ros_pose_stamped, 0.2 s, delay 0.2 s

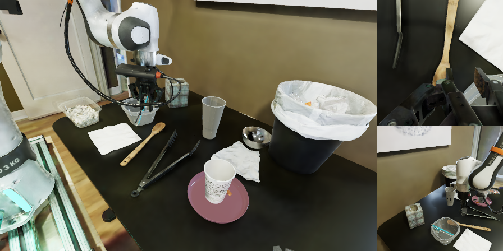R 424 142 142, -7 -3 -100, -55 84 2, 35. Camera 90 -447 501, 58 60 -55, 74 -67 6
pose: {position: {x: 0.4238, y: 0.1422, z: 0.1420}, orientation: {x: 0.287, y: -0.957, z: 0.003, w: 0.037}}
gripper: {position: 0.0348}

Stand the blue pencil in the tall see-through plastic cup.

pose: {position: {x: 0.4980, y: 0.2517, z: 0.1602}, orientation: {x: 0.305, y: -0.947, z: 0.034, w: 0.098}}
gripper: {position: 0.0352}
